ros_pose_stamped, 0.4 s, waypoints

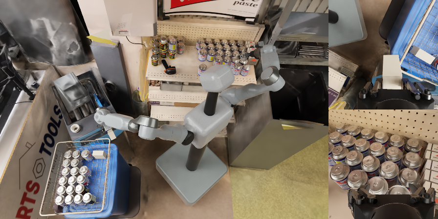R 216 -644 143, 62 -20 -76, -35 -93 -5, 89. L 407 539 20, 10 -3 -99, 21 98 -1, 39. Camera -381 694 1503, 39 -33 -86, -65 -76 0
right_pose: {position: {x: 0.2165, y: -0.6443, z: 0.1433}, orientation: {x: 0.920, y: -0.178, z: 0.347, w: 0.040}}
right_gripper: {position: 0.0891}
left_pose: {position: {x: 0.4067, y: 0.5395, z: 0.0200}, orientation: {x: 0.106, y: 0.993, z: -0.012, w: 0.053}}
left_gripper: {position: 0.0388}

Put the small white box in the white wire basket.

right_pose: {position: {x: 0.1450, y: -0.7199, z: 0.1380}, orientation: {x: 0.875, y: -0.328, z: 0.334, w: 0.120}}
left_pose: {position: {x: 0.3951, y: 0.6304, z: -0.0235}, orientation: {x: -0.113, y: 0.989, z: 0.036, w: 0.088}}
left_gripper: {position: 0.0000}
